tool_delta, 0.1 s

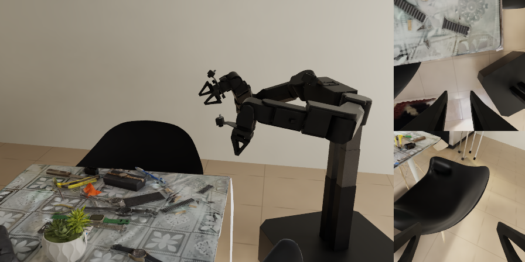R 33 620 2151, -85 51 -14, -25 -14 96, 99. L 149 646 1561, -19 98 7, 30 -1 95, 30. Base. Camera 819, 0 34 94, 100 0 0

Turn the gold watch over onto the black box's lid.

R500500500 L500500500500500500501 B510499498
